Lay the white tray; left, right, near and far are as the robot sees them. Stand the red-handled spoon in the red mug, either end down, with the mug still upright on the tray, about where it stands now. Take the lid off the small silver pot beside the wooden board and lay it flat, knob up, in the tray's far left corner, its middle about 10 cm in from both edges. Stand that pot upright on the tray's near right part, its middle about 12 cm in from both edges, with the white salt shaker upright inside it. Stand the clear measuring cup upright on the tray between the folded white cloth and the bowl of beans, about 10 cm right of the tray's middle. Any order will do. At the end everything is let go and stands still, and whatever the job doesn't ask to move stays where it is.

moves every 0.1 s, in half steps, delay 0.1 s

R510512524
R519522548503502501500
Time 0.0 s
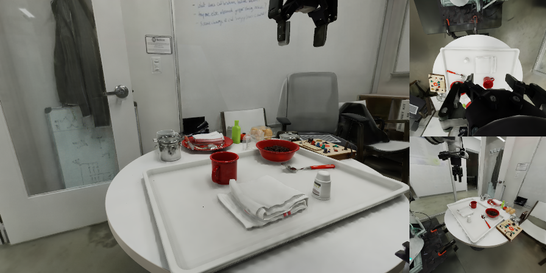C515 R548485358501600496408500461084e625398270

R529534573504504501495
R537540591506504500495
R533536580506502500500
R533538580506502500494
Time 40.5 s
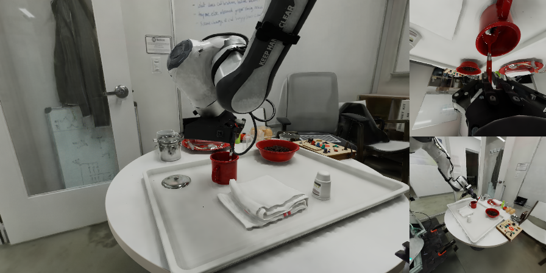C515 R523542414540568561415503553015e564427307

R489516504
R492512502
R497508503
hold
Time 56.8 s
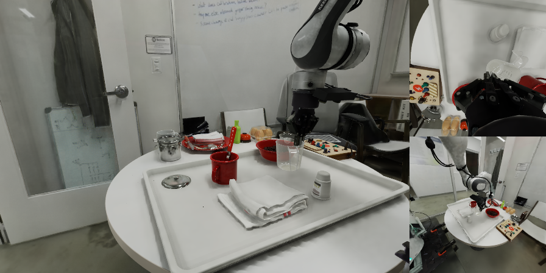C515 R573551406494600498411493455003e611410324

R486530528502496506496
R486526529502498506496
R487522531
R489520531
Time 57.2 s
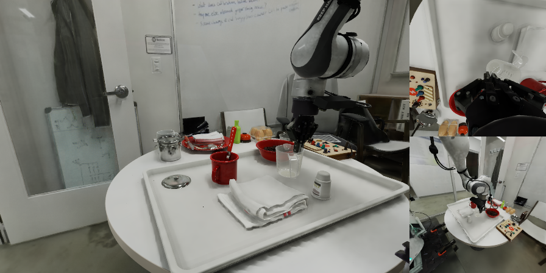C515 R573555405493600498412493454003e611412326

R489520531
R489520531
R489514531
R489510533
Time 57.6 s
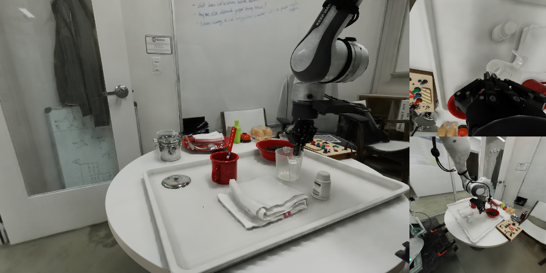C515 R573558405493600497412492454003e611413328

R489504533
R489502533
R489502533
R489502533
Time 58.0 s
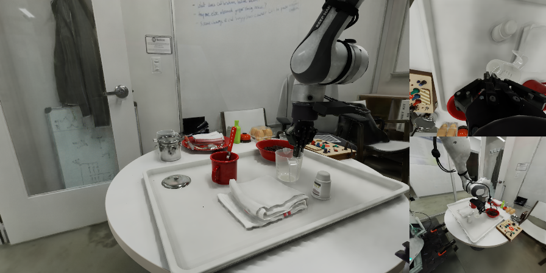C515 R572559405493600498412492454003e611414329

R491502530
R493504525
R494504514
R495502506
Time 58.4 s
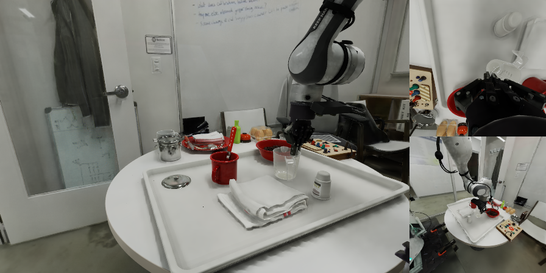C515 R572559409491600499412492453003e611415330

hold
R498500494
R500500492
R500500492
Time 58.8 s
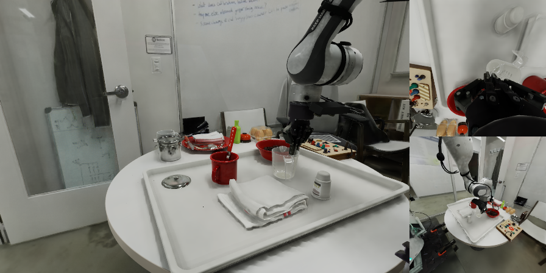C515 R571559410491600499412491453004e611416331

R500500492
R500500494
R500500494
R500500494
R500500494
R500500494497498499532
R500500494499500498532
R501500496500500500531
R501498502502500499522
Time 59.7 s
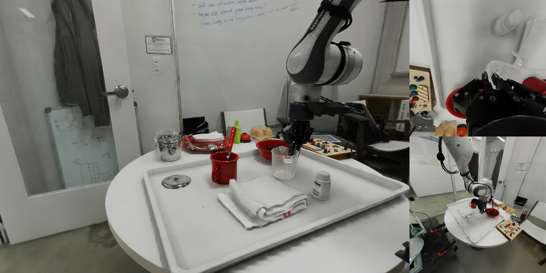C515 R571559409491600497412491453018e610416331

R503498503502500499513
R503496503
R503496503
R503496503
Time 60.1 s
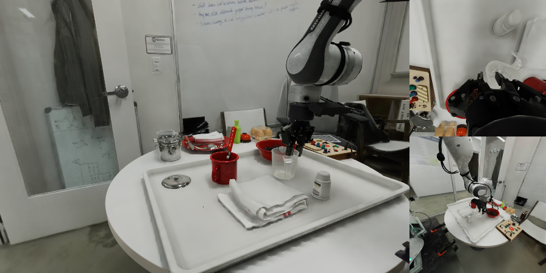C515 R571559409491600497412491453036e610415331

R503496503
R503496503
R503496503
R503496503
R503498503
R503472503
R503448501
R508420512502502499500
R514402517500504500500
R528424537500512500500
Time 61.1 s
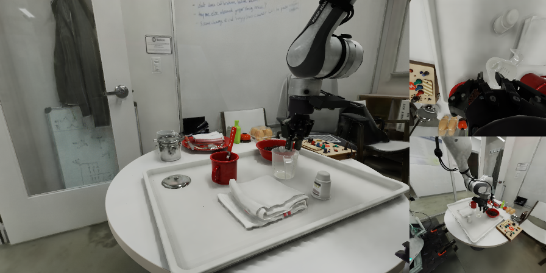C515 R571553411491600500412492453036e611413328

R539452557501518502500
R542484569501520502500
R543506577501522502500
R538518582499522503500
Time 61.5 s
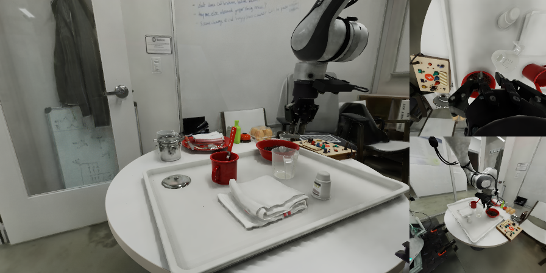C515 R577543419491600505409494458036e613411324

R526522571499520503500
R524526578499524503500
R526526584501528504500
R523522574503524503500
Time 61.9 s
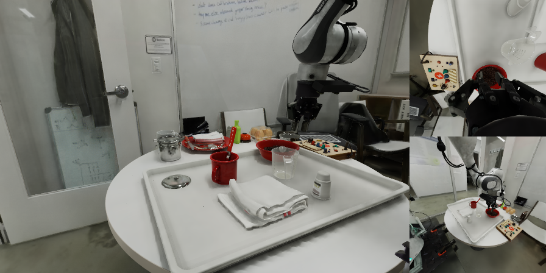C515 R583543429492599508406495467036e614414329

R527524582503524503500
R529524587505526503500
R530524591506528505500
R533526599508528504500
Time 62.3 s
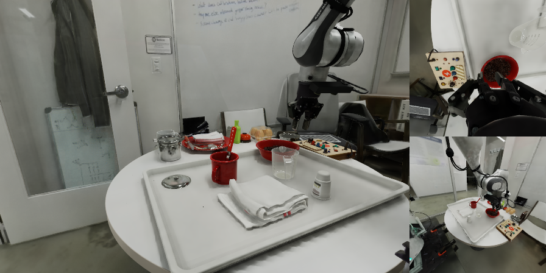C515 R589544439493599512403495478036e614417334

R534530603508528504500
R535530604508528504500
R523530581506520505500
R523530581506520505500
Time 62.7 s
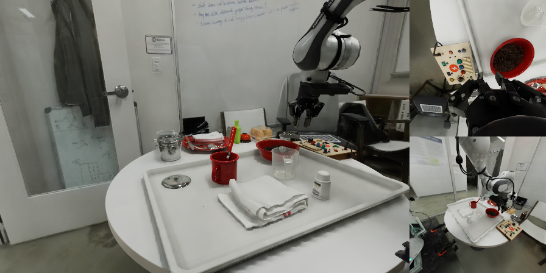C515 R595545451494598517401496489036e614422339

R527530586506522505500
R534528596506526505500
R524528576504520505500
R527530580504522505500
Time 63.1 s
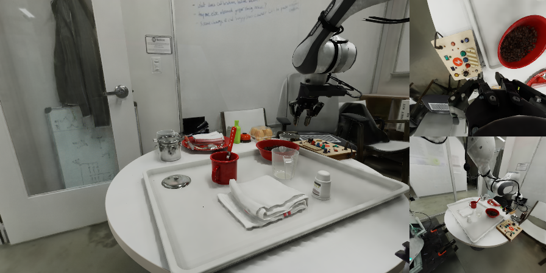C515 R600545461495598521400495498036e615428344

R528532583504524505500
R531530587506526505500
R537532591506528505500
R537534593506532505500
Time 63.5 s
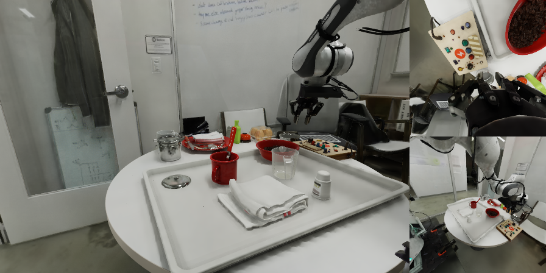C515 R605546472497597526401494509036e615434348

R528534577503526503500
R524534572501522504500
R520534563501518504500
R518532559499516504500
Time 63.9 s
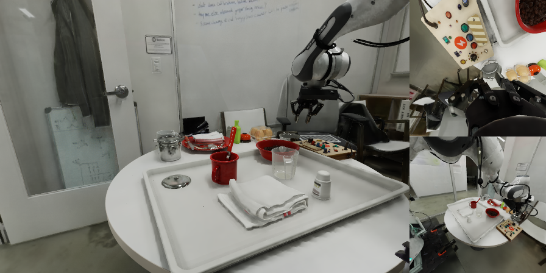C515 R610547483499595530402493520036e615442353

R518532551499514503500
R516530543497512503500
R513530536497510503500
R511530528497508503500
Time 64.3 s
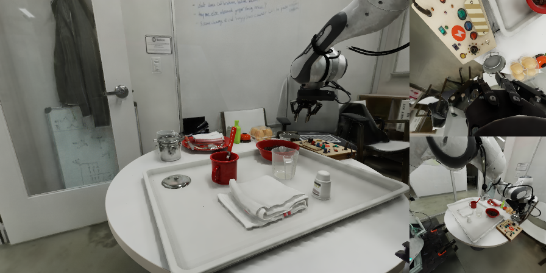C515 R613547490501595532403493524036e615449356

R512530524495508504500
R511530522495508504500
R513530521495508504500
R512530519495506506500
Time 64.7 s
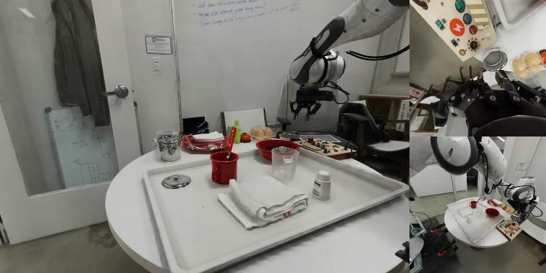C515 R614548493502594533404493526036e615453358

R508530512495506506500
R506530506495504504500
R503528503495504504500
R502528499495504504500
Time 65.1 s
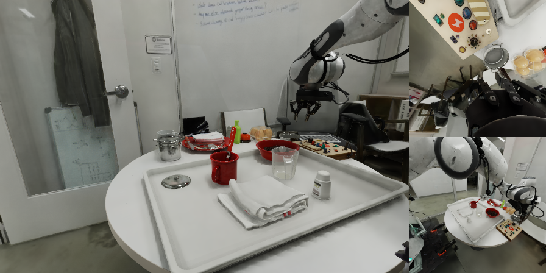C515 R615548495502594533404493527036e616456359

R503526497495504504500
R504524499495504504500
R502516499
R501508502
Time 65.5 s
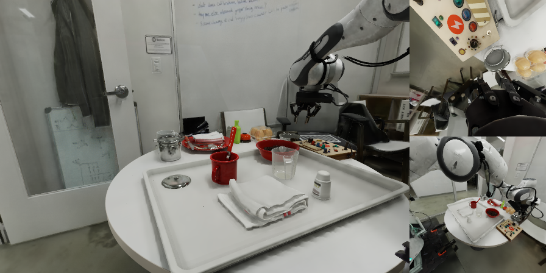C515 R615551495502595531404492528036e616458359

hold
R498496501
R497496499
R497498497
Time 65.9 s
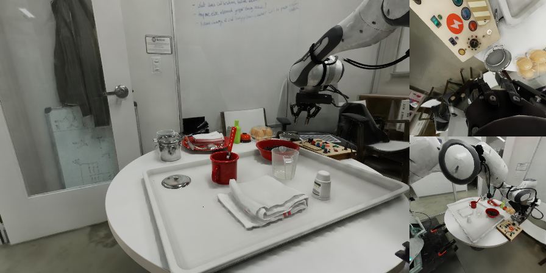C515 R616552495501595531405492529036e616460360

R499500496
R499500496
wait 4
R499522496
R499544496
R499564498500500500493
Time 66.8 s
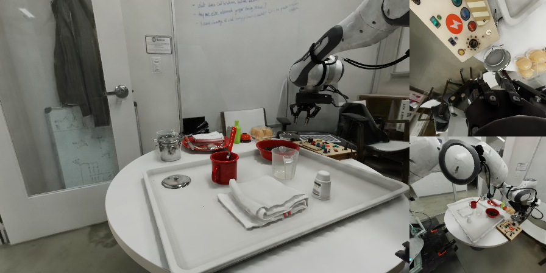C515 R615552495501595530405491529036e617461360

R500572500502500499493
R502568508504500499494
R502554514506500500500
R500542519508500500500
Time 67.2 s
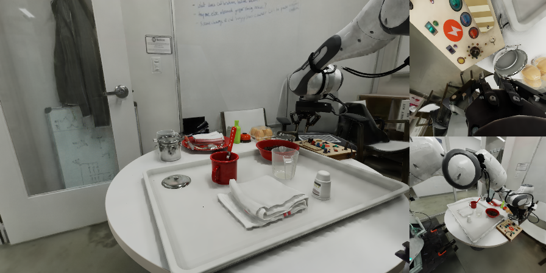C515 R615562492501596527405493529029e616465361

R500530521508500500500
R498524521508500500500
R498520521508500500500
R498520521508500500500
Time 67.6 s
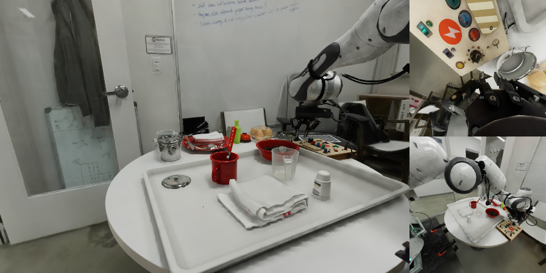C515 R615567492501596527405493529029e617468361

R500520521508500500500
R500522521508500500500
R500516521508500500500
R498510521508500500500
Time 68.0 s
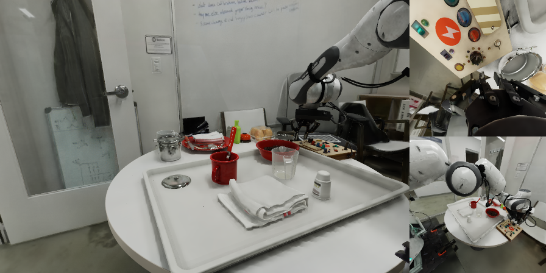C515 R615570492501596527405493529029e617470361

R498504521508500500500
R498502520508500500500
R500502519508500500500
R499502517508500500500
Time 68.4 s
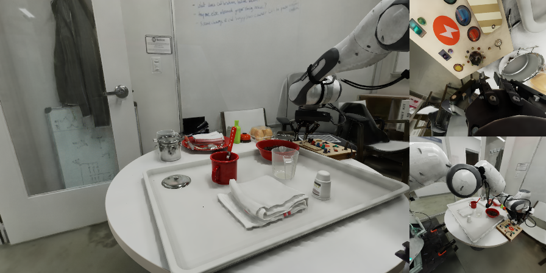C515 R615570493501596528405493529029e617472362

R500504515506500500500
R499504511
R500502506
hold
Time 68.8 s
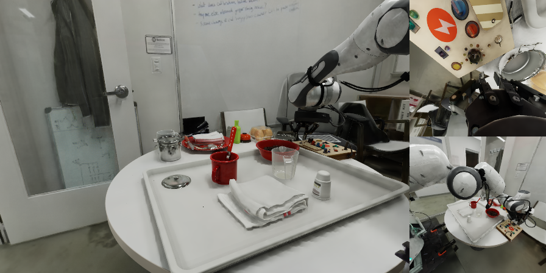C515 R615571495501595530405492529029e617473362

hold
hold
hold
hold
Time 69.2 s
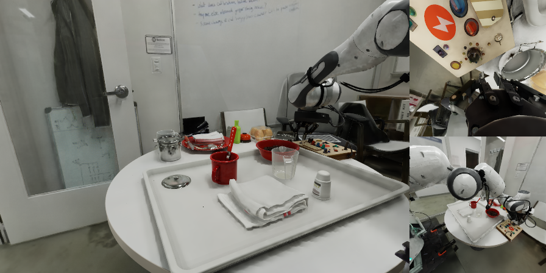C515 R615571495501595531405492529029e617473362

hold
R503476497
R508454498
R505430496
R503416491
R482432476492492500500
R460456460485486500500
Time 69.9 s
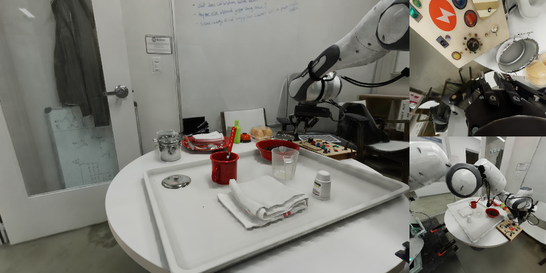C515 R616563498501594534405490529029e617471361

R447486450484480501500
R440506449483476499500
R459528454485482498500
R477538461487488498500
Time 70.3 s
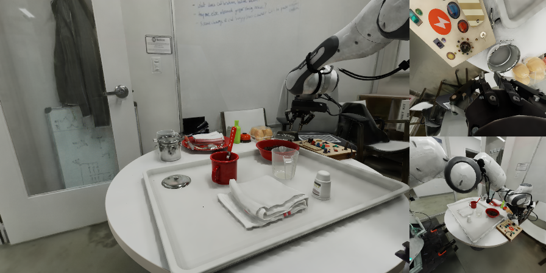C515 R608560496496595531403489523029e616467361

R495540470491492497500
R503534476492494496500
R502530480494494495500
R504526486494494495500
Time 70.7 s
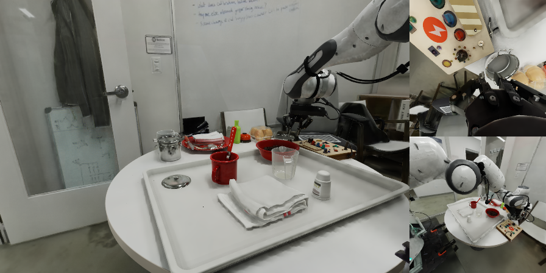C515 R606565493496596528403489521029e615468361

R503522489497494497500
R504522492497494497500
R503520495499494496500
R503520497499496496500
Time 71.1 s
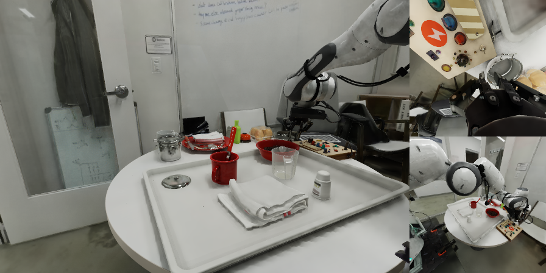C515 R606568492496596526403490521029e615469361

R502516499
R503510501
R503506503
R503502503
